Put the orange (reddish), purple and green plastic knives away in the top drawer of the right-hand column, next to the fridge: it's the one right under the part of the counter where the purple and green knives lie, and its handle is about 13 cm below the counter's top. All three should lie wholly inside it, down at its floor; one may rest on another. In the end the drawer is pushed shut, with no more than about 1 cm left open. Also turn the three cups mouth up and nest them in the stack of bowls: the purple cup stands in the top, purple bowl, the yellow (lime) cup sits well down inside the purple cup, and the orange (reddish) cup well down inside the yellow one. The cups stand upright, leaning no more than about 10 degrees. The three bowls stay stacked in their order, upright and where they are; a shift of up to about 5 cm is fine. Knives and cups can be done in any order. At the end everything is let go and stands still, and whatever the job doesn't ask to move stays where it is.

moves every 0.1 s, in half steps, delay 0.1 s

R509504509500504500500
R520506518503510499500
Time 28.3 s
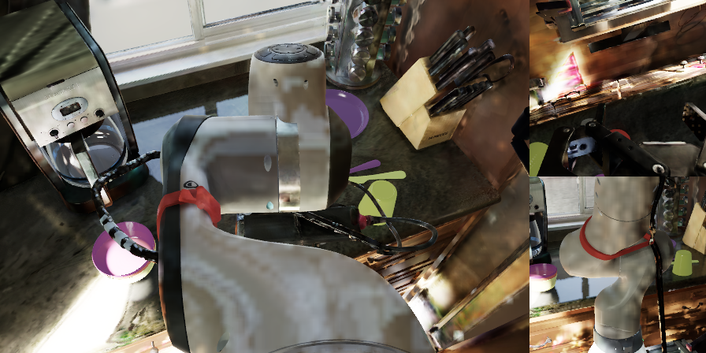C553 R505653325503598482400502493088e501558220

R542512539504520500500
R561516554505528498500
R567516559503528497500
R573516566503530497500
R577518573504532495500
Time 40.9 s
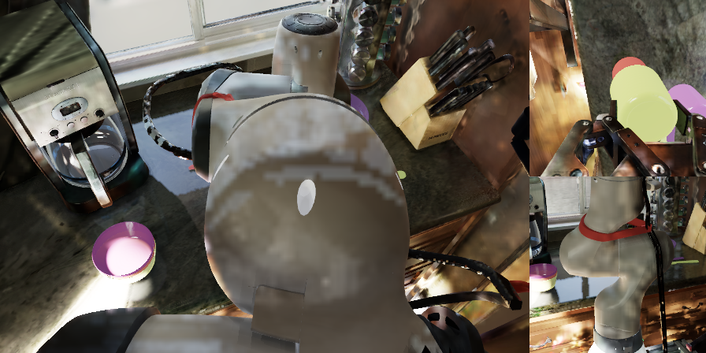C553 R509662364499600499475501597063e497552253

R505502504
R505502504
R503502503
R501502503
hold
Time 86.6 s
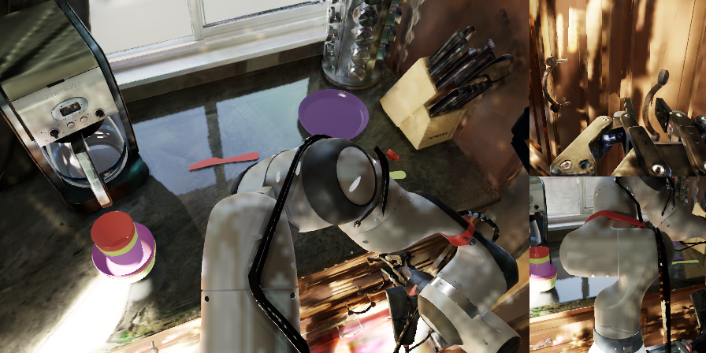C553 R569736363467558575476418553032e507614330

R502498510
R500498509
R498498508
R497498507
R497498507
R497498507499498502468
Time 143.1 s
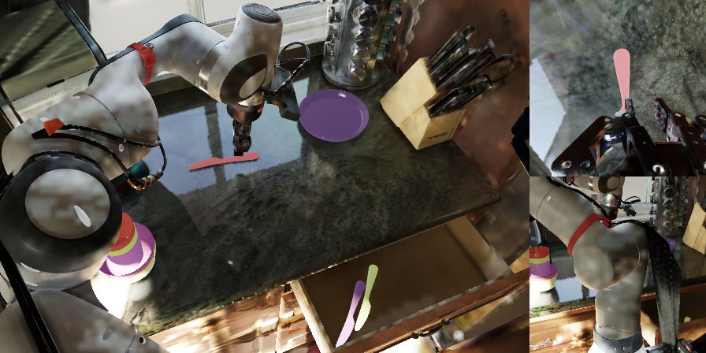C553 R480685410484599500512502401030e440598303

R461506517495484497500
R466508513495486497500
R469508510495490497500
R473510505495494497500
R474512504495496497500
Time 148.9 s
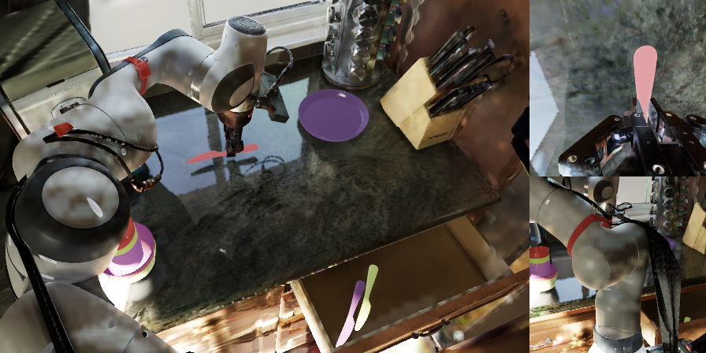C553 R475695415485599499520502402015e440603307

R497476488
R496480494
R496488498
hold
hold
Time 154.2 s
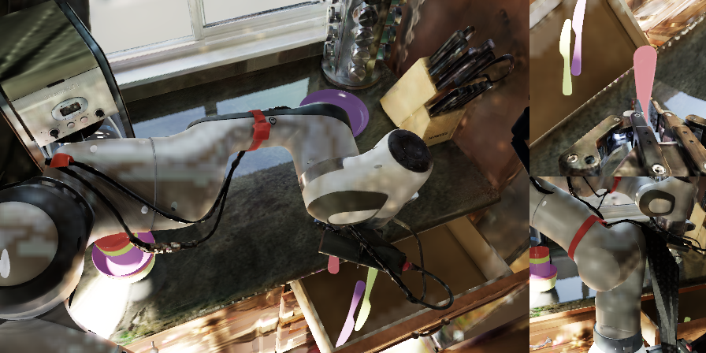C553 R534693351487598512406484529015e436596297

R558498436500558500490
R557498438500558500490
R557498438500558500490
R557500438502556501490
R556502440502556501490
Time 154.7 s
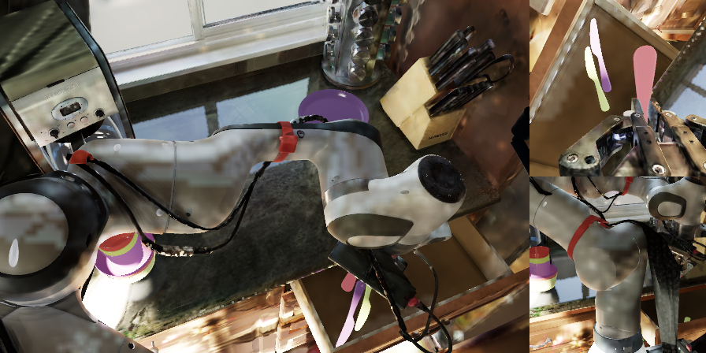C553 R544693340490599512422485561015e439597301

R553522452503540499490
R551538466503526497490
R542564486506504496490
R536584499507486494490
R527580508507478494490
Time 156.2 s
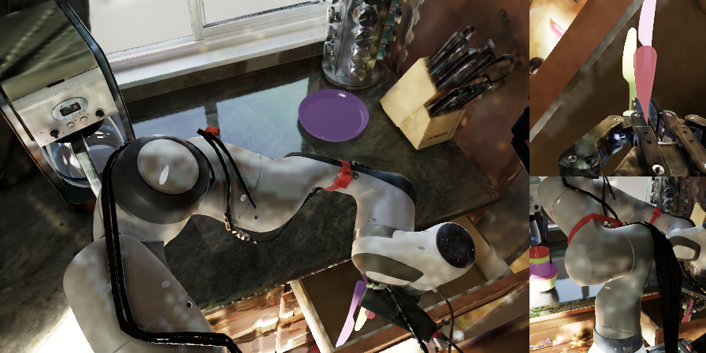C553 R560728341490598518412483544015e459610323

R532550517505470489490
R531544519505472489490
R528538515507476490490
R525534512504482491490
R521528507502488492490
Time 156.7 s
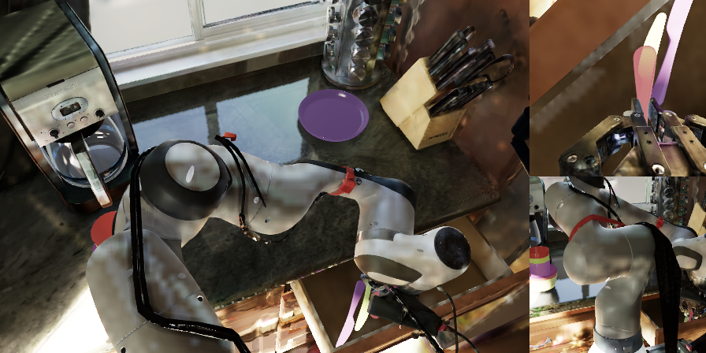C553 R563737345490598518405485529015e463618327

R520524505502490492490
R518520504502492492490
R518518504502494492490
R519518502502494492490
R517516501502494492490
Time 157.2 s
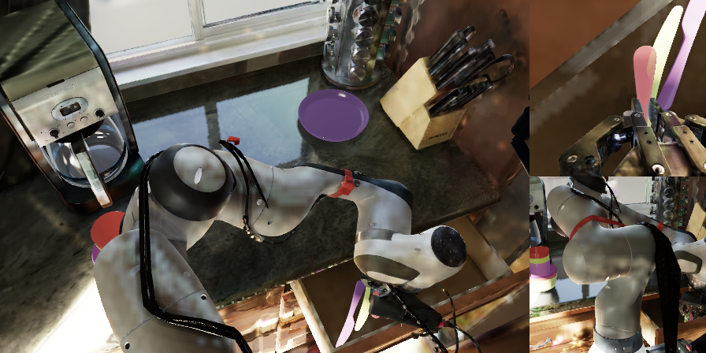C553 R563742346490598517404486525015e464622328

R518512499502496492490
R517506497503496493490
R515502496503498493490
R515500496503498493490
R515498496504498495490
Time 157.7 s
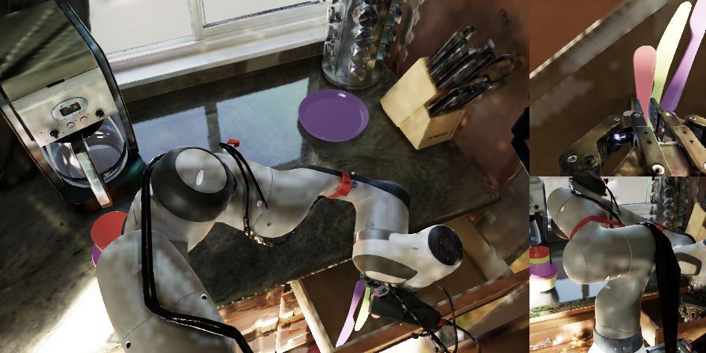C553 R564744347491598516404487524015e464623328

R513498495504498495490
R511498494
R507500494
R503500495
R498498495
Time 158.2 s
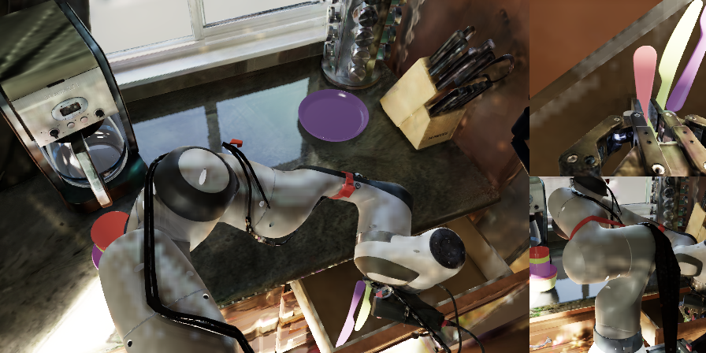C553 R566744347492598518403488523015e465624328

R497498497
R496498498
R496498498
R496498500
R496498500
R496498500
R496498500
R497498501
hold
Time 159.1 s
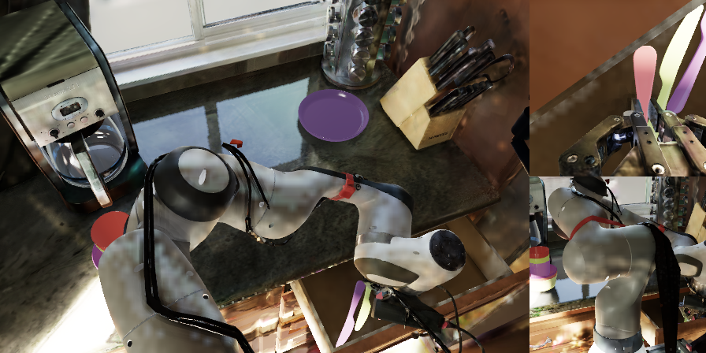C553 R566744346493598518403489523015e465624328

hold
hold
hold
R499498502500500500516
R500498500500500500516
R500496500500500500516
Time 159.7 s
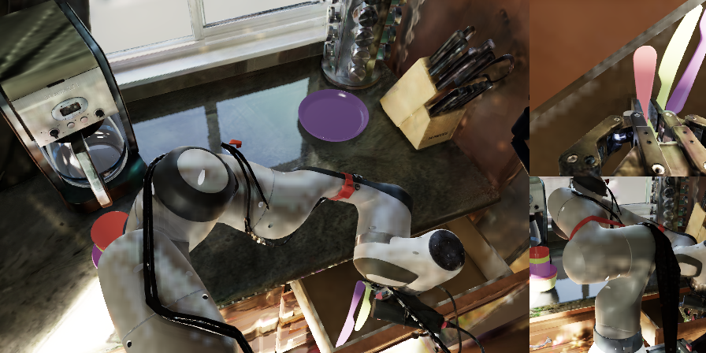C553 R566744346492598518403489522019e465623328

R500496500500500500507
R505464494509496500500
R508432486518492499500
R520394465530492492500
R525370450538496484500
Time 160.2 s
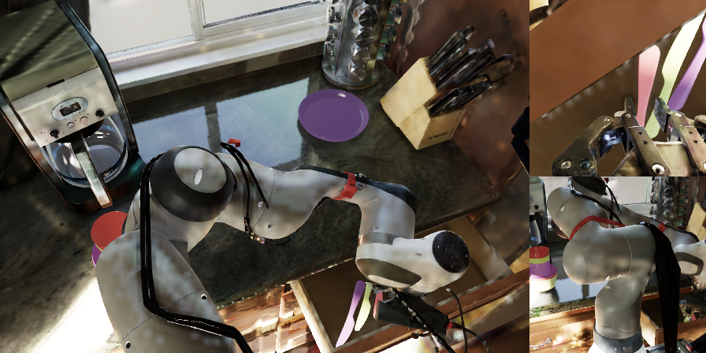C553 R568739345495598520402491520031e464622328

R527358436543498478500
R524356429545498474500
R521370426547496475500
R521384426548496476500
R523426427548492482500
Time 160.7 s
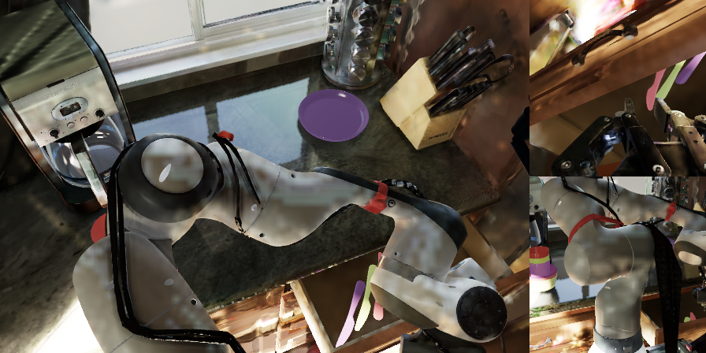C553 R577715331512590543402504519031e463610324

R525460426547488489500
R524484443538486493500
R534508450538484498500
R538528456538482500500
R538542460537480501500
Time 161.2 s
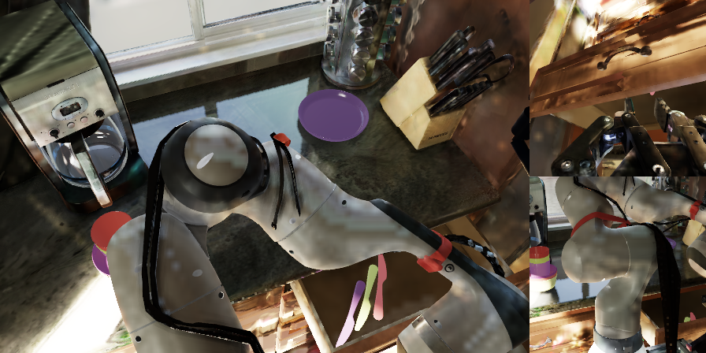C553 R580710315514577562401506514031e479605327

R552556482532474508500
R563564507527468513500
R553556518516470514500
R544562538507466519500e602596503
R533568553499462522500e568606505
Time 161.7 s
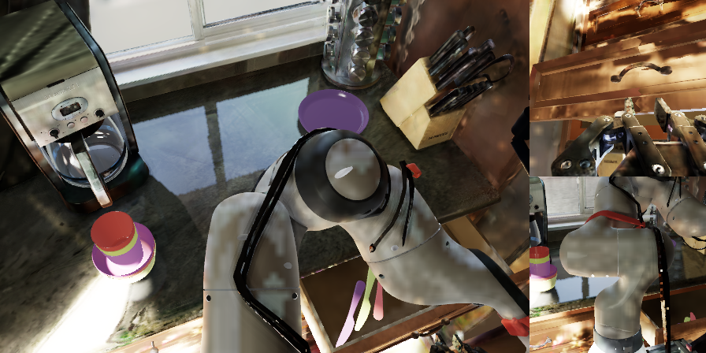C553 R589718312504564577400501504031e512610328

R516560547496466518500
R498552547494474517500
R484540545492484516500
R472526557496490514500
R463516571497494512500
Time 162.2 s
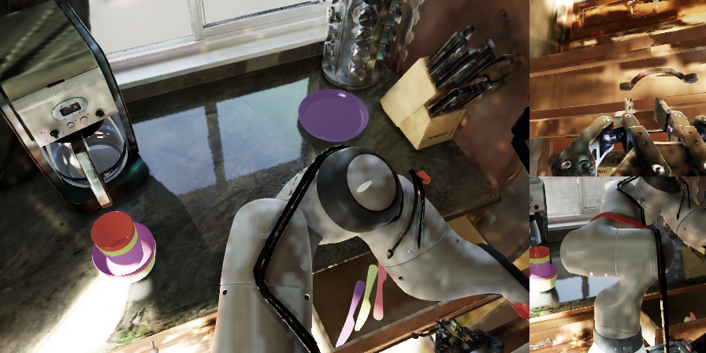C553 R592725321490564576401496490031e517619329

R456512592498494510500e431504517
R450512609498496508500e419496518
R455510594498498508500
R454508596501498507500
R454504596501500507500
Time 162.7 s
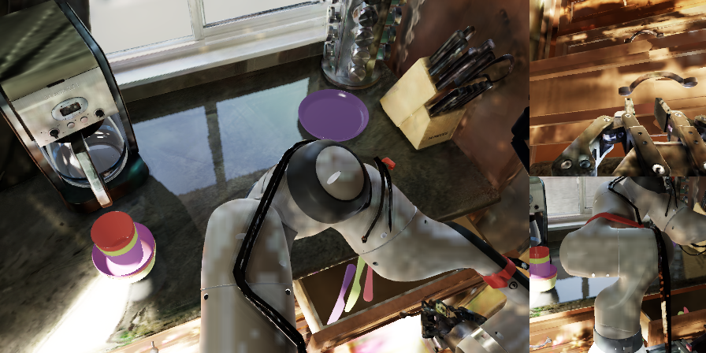C553 R587726333487566574401495487031e507619332

R463502576503502508500
R462500584503502508500
R457498593506502507500
R463498580506502507500
R460498587506502507500
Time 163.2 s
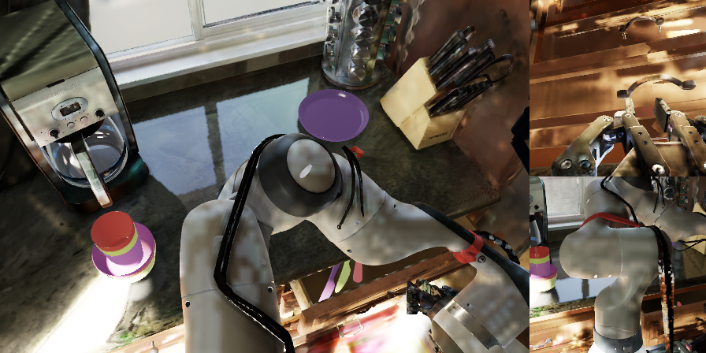C553 R582727345486566574401495487031e498617332

R460498587504502506500
R464498578503500508500
R465498576503500508500
R469498572505500509500
R472498566506500507500
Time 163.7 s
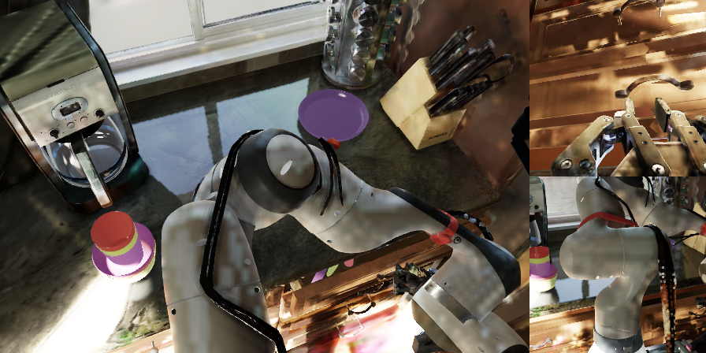C553 R578727355487566574401495487030e491615332

R477498555506500507500
R479498550504500506500
R480498548504500506500
R480498548504500506500
R481498546504500506500
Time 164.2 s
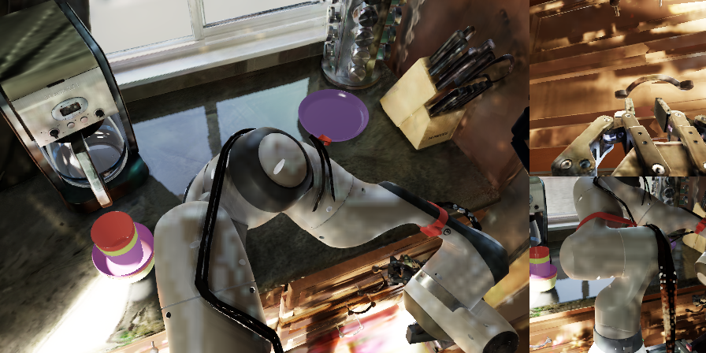C553 R576727359487566574401495487030e488614332

R480498548504500506500
R480498548504500506500
R481498546504500506500
R481498542504500506500
R483498536504500506500
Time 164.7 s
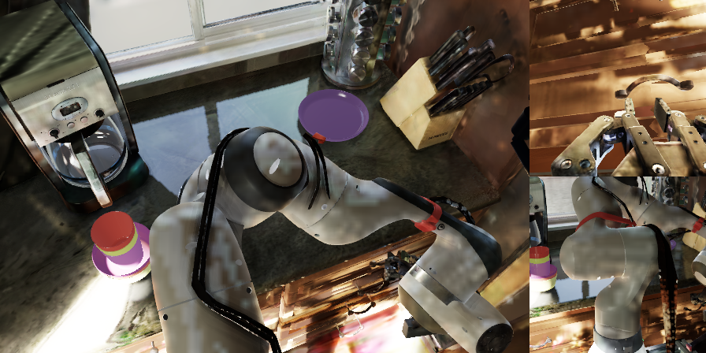C553 R575727362487566574401495488030e487614331

R485498533503500508500
R486498531505500509500
R486498531504498506500
R487498529504498506500
R488498525504498506500
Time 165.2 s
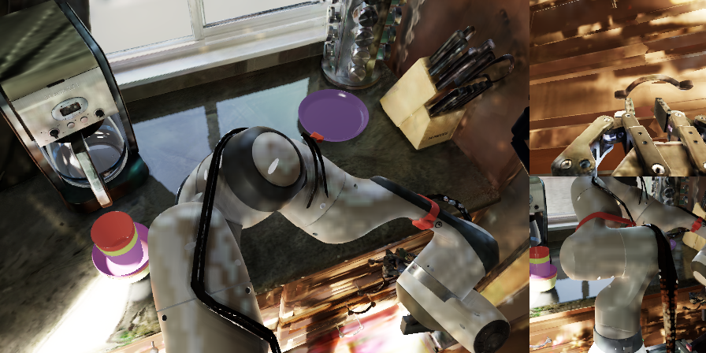C553 R574727364487566574401494488030e486613331

R492498518
R492498516
R492498516
R501494498503498503540
R509490480503498503540
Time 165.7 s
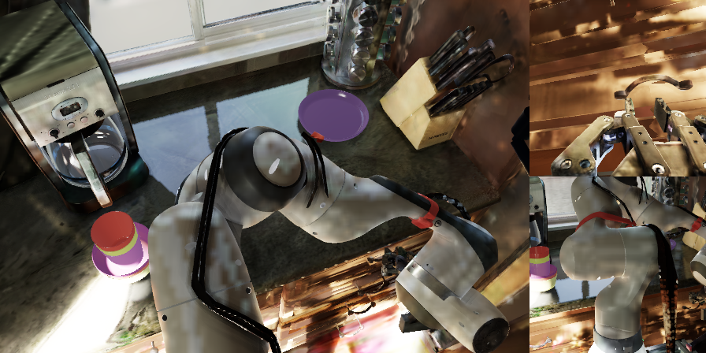C553 R573727365486566574401493488032e486613331

R516478455503498503540
R523472436503498503540
R525468421502498501535
R523468420500498500525
R519456414500496500516
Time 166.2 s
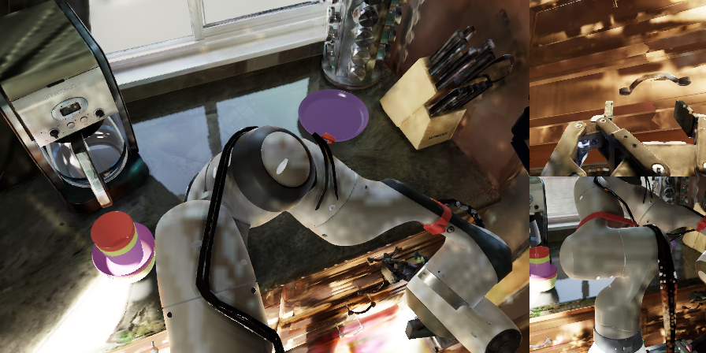C553 R576724360486564575401492489077e489612331

R515444410500496500506
R509452427
R503466444
R497482463
R491492472498494499500
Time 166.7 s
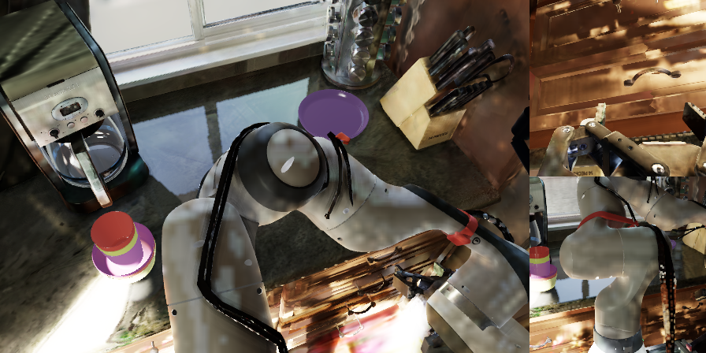C553 R580717351487564576401491490088e493610331

R492494474498494499500
R495494473498494499500
R497494477
R501494483
R502498490
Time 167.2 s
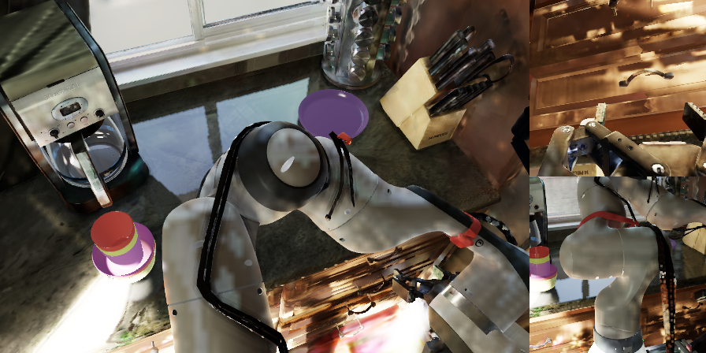C553 R579717349485564575401491488088e493609330

hold
hold
hold
hold
hold
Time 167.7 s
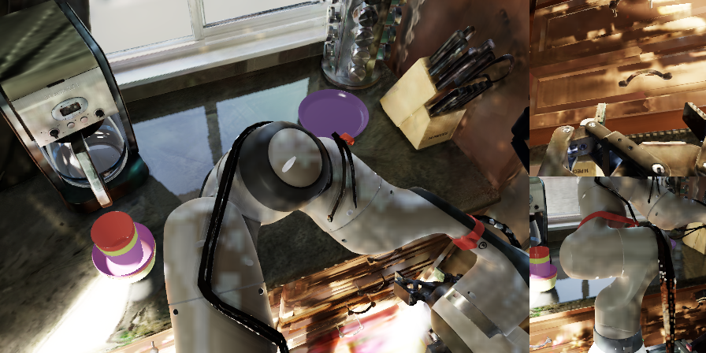C553 R579716347485564575401492487088e494609330

hold
hold
hold
hold
hold
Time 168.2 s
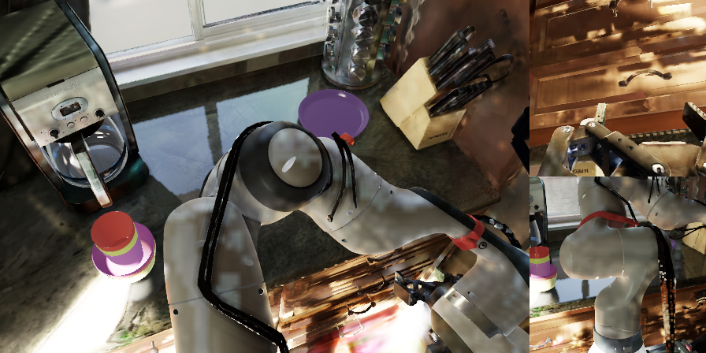C553 R579716347485564575401492487088e494609330

hold
hold
hold
hold
hold
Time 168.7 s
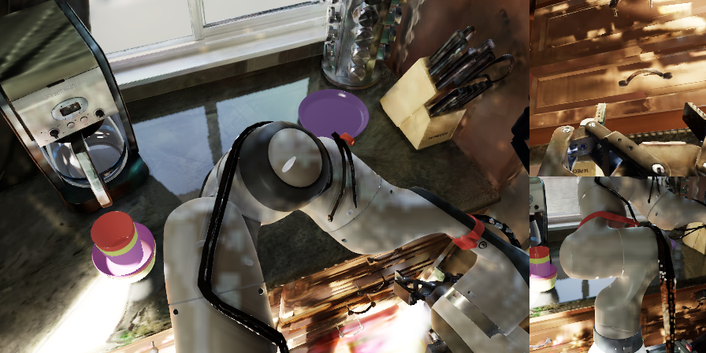C553 R579716348485564575401492487088e494609330

done
